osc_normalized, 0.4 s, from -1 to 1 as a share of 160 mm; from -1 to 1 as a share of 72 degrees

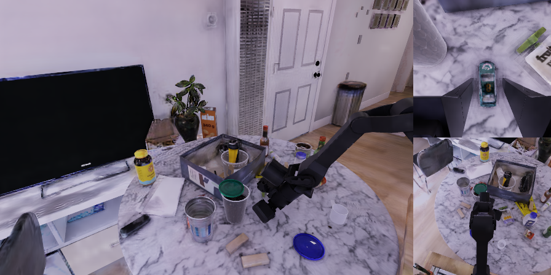R 427 90 22, 49 -6 -87, -12 -99 0, 43. Camera 171 609 582, 66 -62 -43, -70 -71 -5

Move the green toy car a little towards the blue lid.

[-0.001, 0.001, -0.024, 0.000, 0.000, 0.000, 0.54]
